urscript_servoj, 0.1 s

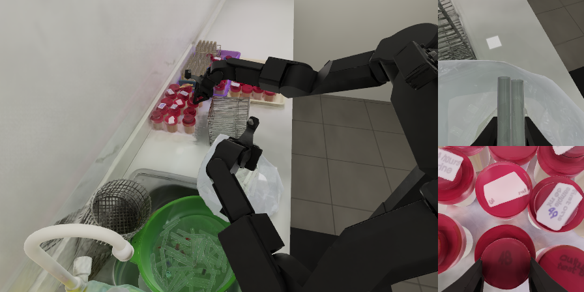R joints -47 31 12 -38 -28 30 50, 627 -432 72, 57 12 -81, 21 -98 0, 35. L joints 48 -13 -58 83 62 -55 -62, 353 -90 154, -25 -69 -68, -94 34 1, 21. Camera 338 452 749, 14 -67 -73, -98 -20 0
servoj([-0.8186, 0.5495, 0.2152, -0.6647, -0.4895, 0.5152, 0.8746]) # right
rq_move(165) # right
servoj([0.8349, -0.2293, -1.0101, 1.4422, 1.0783, -0.9655, -1.0741]) # left
rq_move(202) # left

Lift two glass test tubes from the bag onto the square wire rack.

servoj([-0.8186, 0.5495, 0.2152, -0.6646, -0.4889, 0.5150, 0.8728]) # right
rq_move(119) # right
rq_move(220) # left
